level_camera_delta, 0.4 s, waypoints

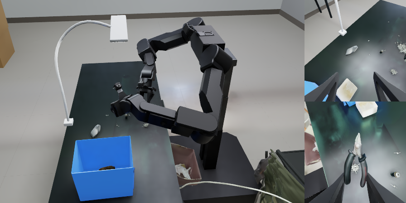R -44 913 1318, -12 76 -64, -94 12 32, 37. L -162 777 1088, -53 58 62, 75 -3 66, 60. Camera 1056, 0 56 83, 100 0 0

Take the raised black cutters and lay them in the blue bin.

R469475507478489506463 L512500556512523506501
